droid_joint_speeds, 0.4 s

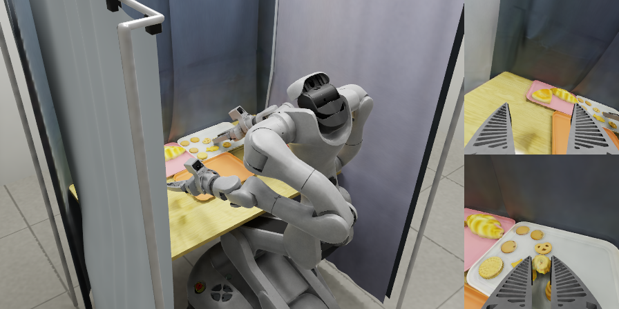R joints -69 -10 -6 -121 1 -66 15, 626 -128 47, 77 27 -58, 34 -94 0, 36. L joints 140 -18 -10 -168 -17 31 -11, 360 264 184, 94 1 -34, 12 -94 31, 119. Camera -851 1013 1235, 64 -53 -56, -64 -77 0

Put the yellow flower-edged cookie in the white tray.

[0.08, 0.02, 0.07, 0.19, 0.00, 0.09, -0.03, 0.72, 0.00, 0.00, 0.00, 0.00, 0.00, 0.00, 0.00, 0.01]
